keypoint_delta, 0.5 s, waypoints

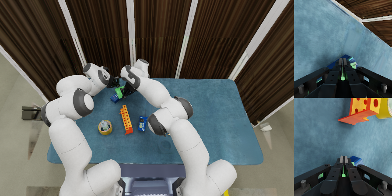R -166 1070 708, -46 84 -29, -77 -54 -35, 1. L -222 1062 810, 45 86 24, 78 -51 37, 2. Camera 1133, 1 84 55, 100 -1 0

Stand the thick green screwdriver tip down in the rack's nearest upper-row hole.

R538446463527523521455475502 L486445521530484512465525467
